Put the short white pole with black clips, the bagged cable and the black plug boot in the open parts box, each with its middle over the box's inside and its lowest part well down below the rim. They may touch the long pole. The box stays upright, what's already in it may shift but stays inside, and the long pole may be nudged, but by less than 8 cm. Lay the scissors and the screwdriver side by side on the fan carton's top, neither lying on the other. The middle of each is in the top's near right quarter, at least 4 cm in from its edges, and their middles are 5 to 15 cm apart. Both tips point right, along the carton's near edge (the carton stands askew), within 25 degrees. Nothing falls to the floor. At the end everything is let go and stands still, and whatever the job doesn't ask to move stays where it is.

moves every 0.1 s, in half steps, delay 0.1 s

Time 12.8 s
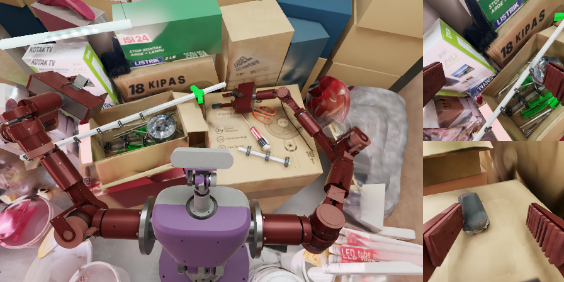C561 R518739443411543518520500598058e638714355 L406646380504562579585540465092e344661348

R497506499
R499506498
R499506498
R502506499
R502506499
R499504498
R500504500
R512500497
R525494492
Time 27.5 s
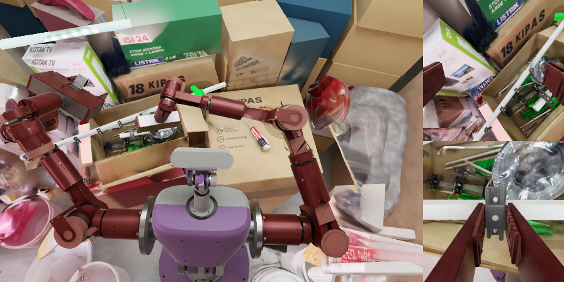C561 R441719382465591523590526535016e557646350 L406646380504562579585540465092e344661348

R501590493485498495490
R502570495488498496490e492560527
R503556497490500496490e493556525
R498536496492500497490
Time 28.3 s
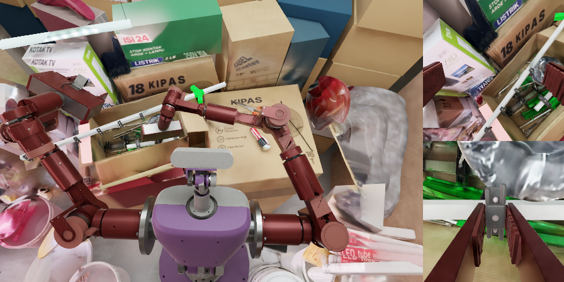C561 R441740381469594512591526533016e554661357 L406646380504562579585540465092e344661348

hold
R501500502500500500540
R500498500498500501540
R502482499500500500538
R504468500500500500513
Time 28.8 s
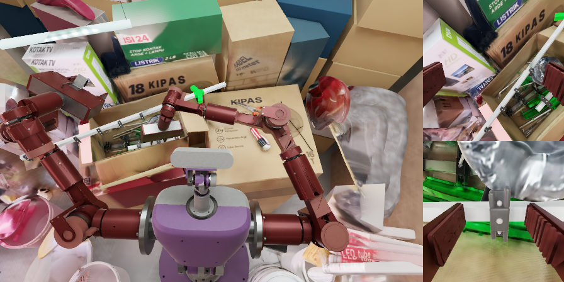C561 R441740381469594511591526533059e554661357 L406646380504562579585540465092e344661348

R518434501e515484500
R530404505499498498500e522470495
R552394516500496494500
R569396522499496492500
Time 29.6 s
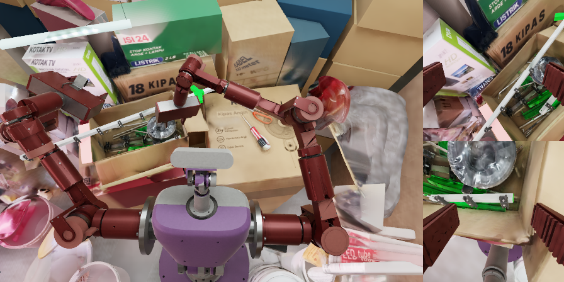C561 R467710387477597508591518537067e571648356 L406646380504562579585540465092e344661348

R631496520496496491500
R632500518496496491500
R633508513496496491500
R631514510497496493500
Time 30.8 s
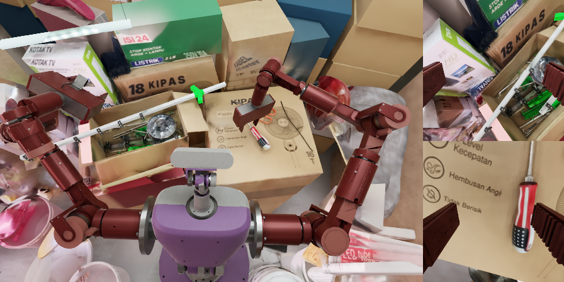C561 R548722391498600501589502546067e630649349 L406646380504562579585540465092e344661348

R563516496
R540510499499500498500
R517504500
R504502500
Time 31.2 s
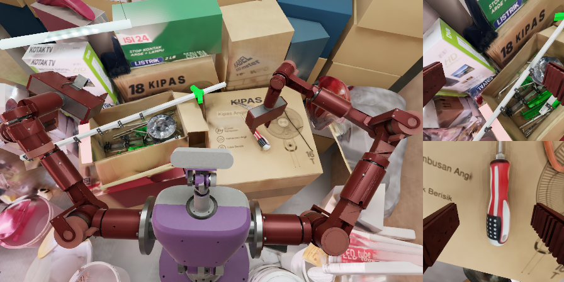C561 R559725390500600500588500547067e638650345 L406646380504562579585540465092e344661348

hold
hold
R502512499
R504526498
R506550498
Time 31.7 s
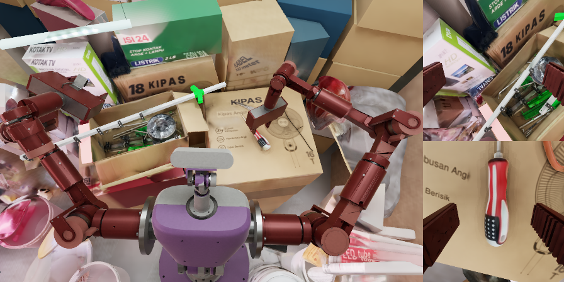C561 R560726390500600501588500547067e639651345 L406646380504562579585540465092e344661348

R506568498
R505564496
R505554496
R504536498
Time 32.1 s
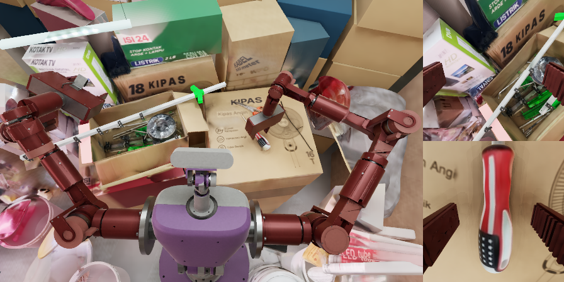C561 R561738390500600501588500548067e640655346 L406646380504562579585540465092e344661348

R504522498497502499500
R502508499
hold
hold
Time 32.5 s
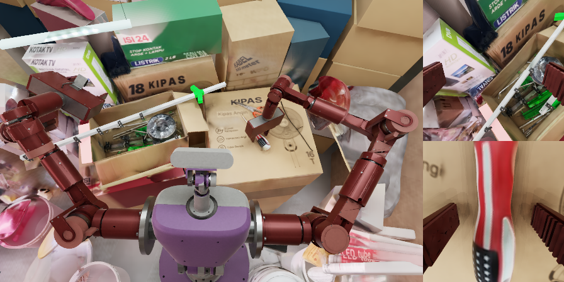C561 R562742390500600500588500547067e641657347 L406646380504562579585540465092e344661348

hold
R500500500500500500460
R500500500500500500460
R498500501500500500460
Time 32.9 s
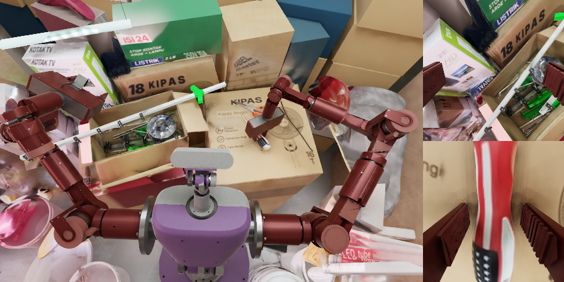C561 R562742390500600500588500547039e641657347 L406646380504562579585540465092e344661348

R500500500500500500468
R500500500500500500469
R500500500500500500469
R500500500500500500469
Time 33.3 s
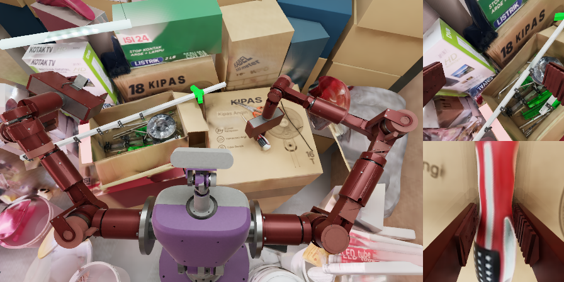C561 R561742390500600500588500547031e641656346 L406646380504562579585540465092e344661348

R501484497500504500490
R502466495500508500490
R514450477500540500490
R525438462500570500490
R536460451500586500490
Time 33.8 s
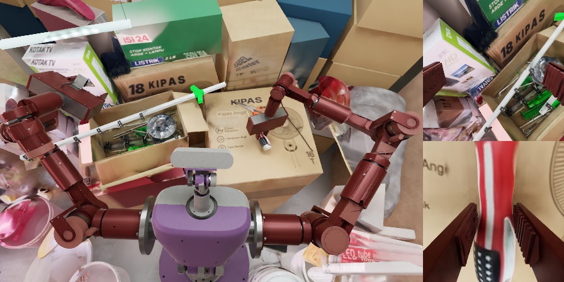C561 R563735386500600499597500526031e643653343 L406646380504562579585540465092e344661348

R540484445502596499490
R541494442502600499490
R540496443500600500490
R541500442500600500490e532468431
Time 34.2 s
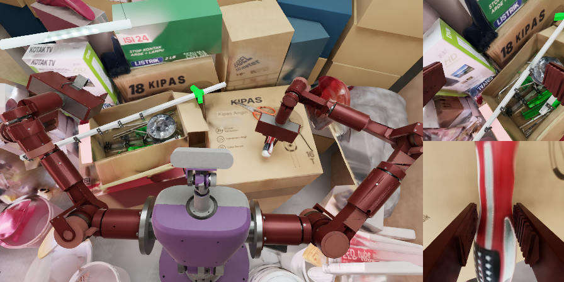C561 R572732374501600499589499454031e650647331 L406646380504562579585540465092e344661348

R541500442502600499490e530466425
R535512449502588499490
R531524455501576502490
R523538467500554500490
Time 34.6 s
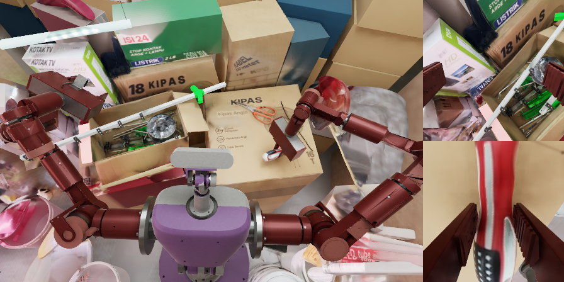C561 R580733363500600500537500407031e656642319 L406646380504562579585540465092e344661348

R515550479500534500490
R506540489500518500490
R502526495500508500490e495490498
R501512497e494488496
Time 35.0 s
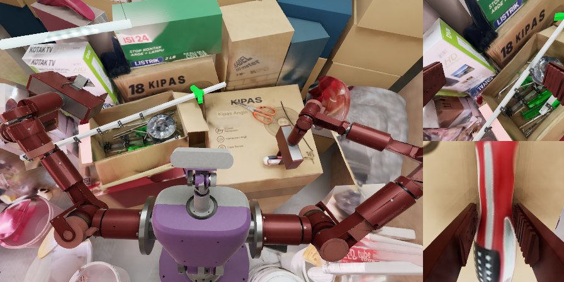C561 R583741359500600500515500401031e659642316 L406646380504562579585540465092e344661348

hold
hold
hold
R500500500500498500516
R500498500500500500516
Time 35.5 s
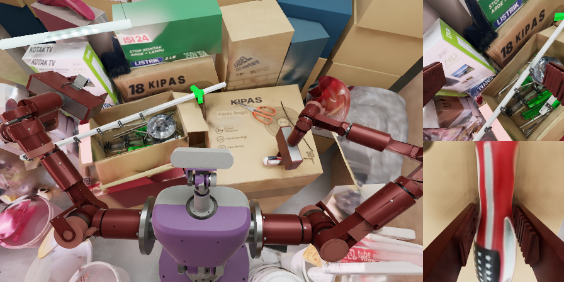C561 R583742359500600500513500401033e658641315 L406646380504562579585540465092e344661348

R501482502500498500511
R500466504
R497440519500480500500
R494422533500466500500
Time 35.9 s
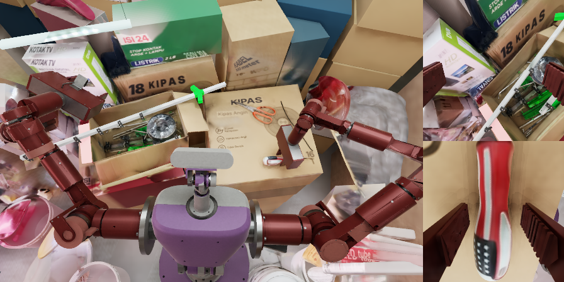C561 R583738359500600499518499402047e657640315 L406646380504562579585540465092e344661348

R488448561501436502500e479494528
R485482586500408500500e471506555
R484500595500400500500
R483504597500398500500
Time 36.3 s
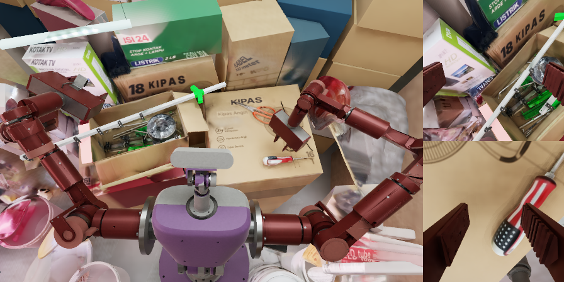C561 R581728374500600500567500426047e653641321 L406646380504562579585540465092e344661348

R483506597500398500500
R483504596500398500500
R483506597500398500500
R483506597500398500500
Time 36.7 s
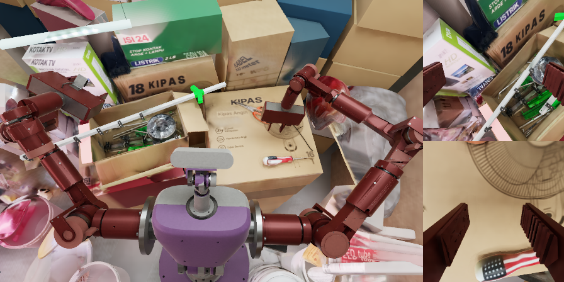C561 R577729395500600501600500496047e646647336 L406646380504562579585540465092e344661348

R483506596499398498500
R483506596499398498500
R483506585498412501500
R487504574498424501500
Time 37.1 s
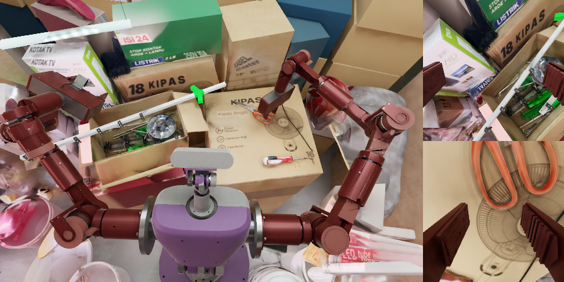C561 R574730415500600501574499567047e636654348 L406646380504562579585540465092e344661348

R490502549500448500500
R492502529500470500500
R497500514500486500500
hold
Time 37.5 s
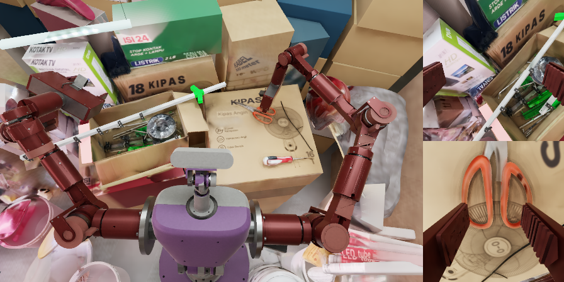C561 R572730425500600501547499588047e629657354 L406646380504562579585540465092e344661348

hold
hold
R502520499
R504538498
R503556497
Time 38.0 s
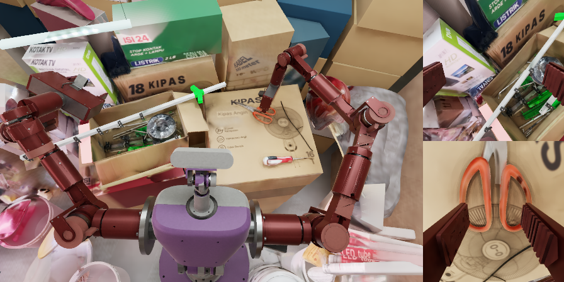C561 R572733425500600501547499589047e629658354 L406646380504562579585540465092e344661348

R506566498
R504550498
R504532498
R502514499
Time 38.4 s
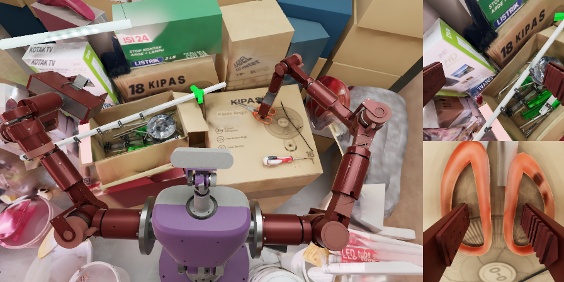C561 R572744425500600500546500589047e631662355 L406646380504562579585540465092e344661348

R500504500
hold
hold
R500500500500498500460
R502500499500498500460
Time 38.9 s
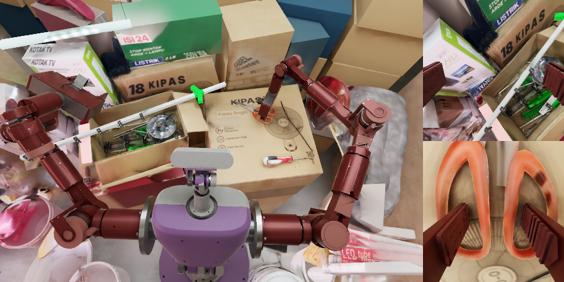C561 R573745425500600501546500589040e631663355 L406646380504562579585540465092e344661348

R500500500500500500468
R500500500500500500468
R500500500500500500468
R501484497500504500490
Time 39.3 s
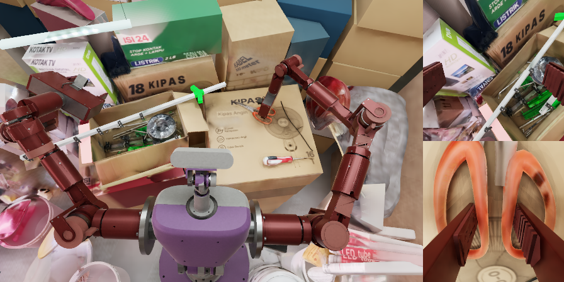C561 R573745425500600501546500589032e631662355 L406646380504562579585540465092e344661348

R500468494500508500490
R498448479500534500490
R495430465500558500490
R494450453500578500490
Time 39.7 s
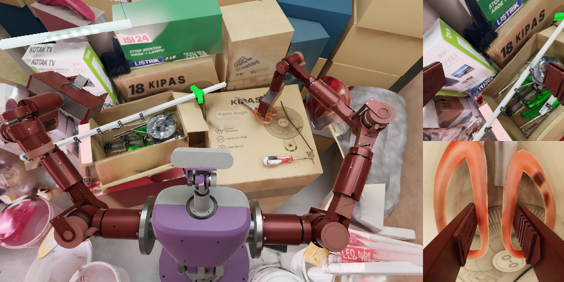C561 R572737421500600500562500578032e632659353 L406646380504562579585540465092e344661348

R495476444500592500490
R495492439500596500490
R495496439500596500490
R495498439500596500490
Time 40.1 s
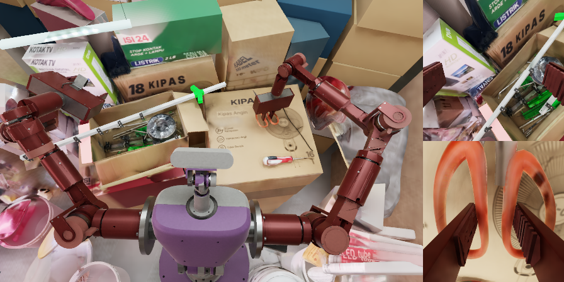C561 R571733409500600499598500519032e636652347 L406646380504562579585540465092e344661348

R493498440500596500490
R493498440500596500490
R495498439502596499490
R496502441502596499490e504456462
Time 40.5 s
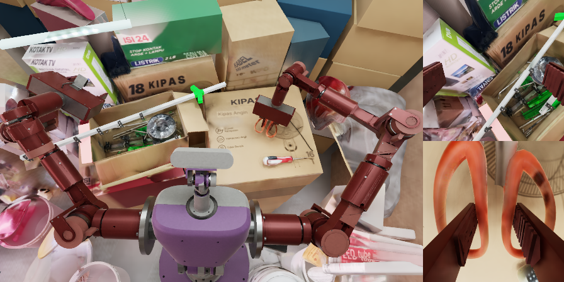C561 R570732396500600499585500447032e640646341 L406646380504562579585540465092e344661348

R494504442500594500490e499456461
R494520448500582500490
R495534457500570500490
R499546470500546500490
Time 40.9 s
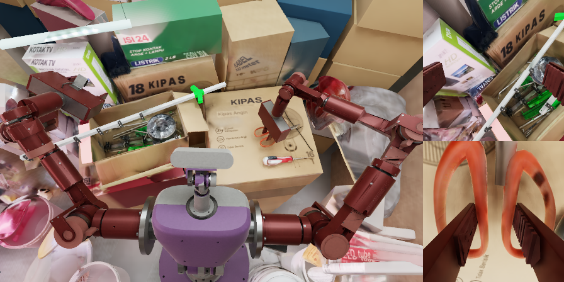C561 R569735385500600500533500406032e641639334 L406646380504562579585540465092e344661348

R499552481500526500490
R500540489500514500490
R500524494499506498490
R499510498
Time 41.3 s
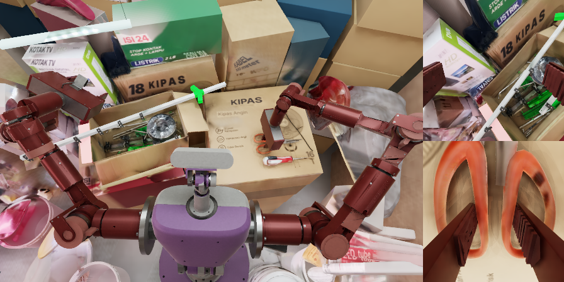C561 R569743381499600500515500401032e640638334 L406646380504562579585540465092e344661348

hold
hold
hold
R500500500500500500514
R500500500500500500514
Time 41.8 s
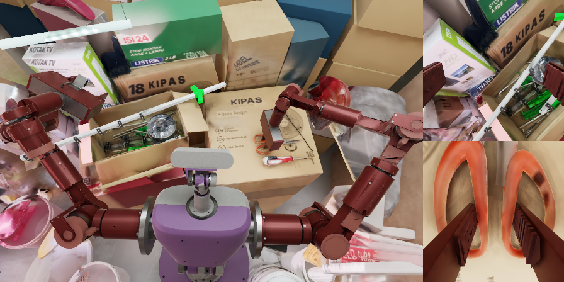C561 R568744381500600500514500401034e640638334 L406646380504562579585540465092e344661348

R500482500500500500510
R500464500
R500424500
R501386502
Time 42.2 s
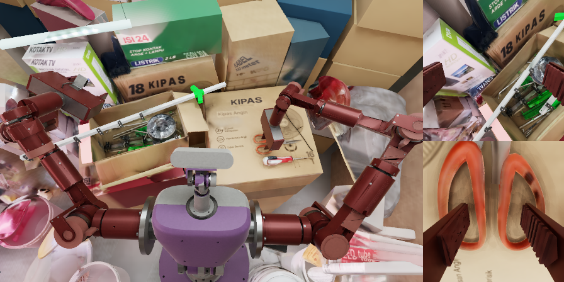C561 R569739380501600499514499401047e640637333 L406646380504562579585540465092e344661348

R498382501
R498392501
R500424500
R500454500
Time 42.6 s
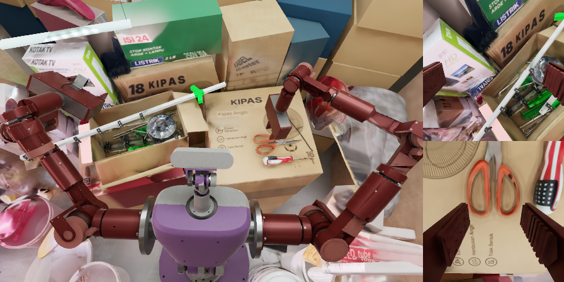C561 R569717381501600500514500401047e639631327 L406646380504562579585540465092e344661348

R500480500
R499494503
hold
hold
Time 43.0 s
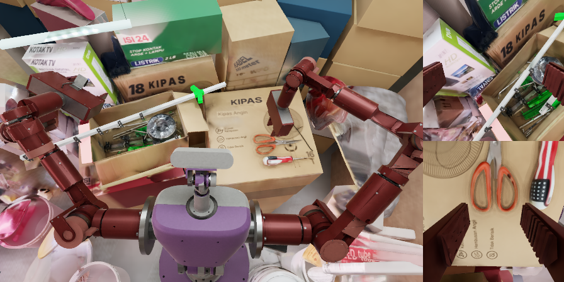C561 R569713381501600500514500401047e639630326 L406646380504562579585540465092e344661348

hold
hold
hold
hold
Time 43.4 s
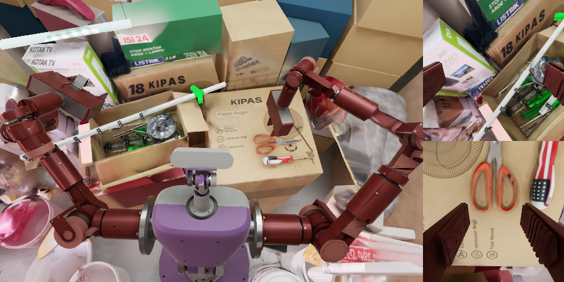C561 R569713381501600500514500401047e639630326 L406646380504562579585540465092e344661348

hold
hold
hold
hold
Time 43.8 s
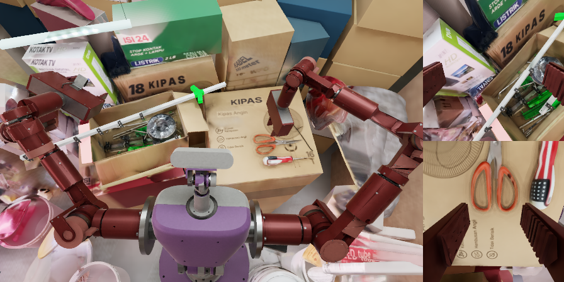C561 R569713381501600500514500401047e639630326 L406646380504562579585540465092e344661348

hold
hold
hold
hold
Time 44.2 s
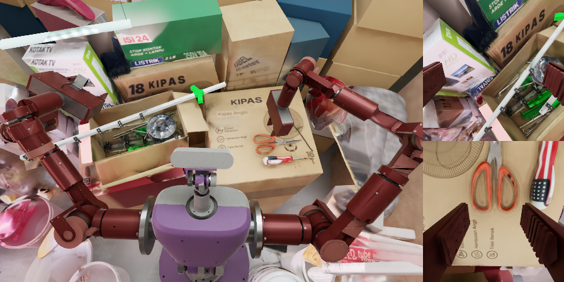C561 R569713381501600500514500401047e639630326 L406646380504562579585540465092e344661348

done
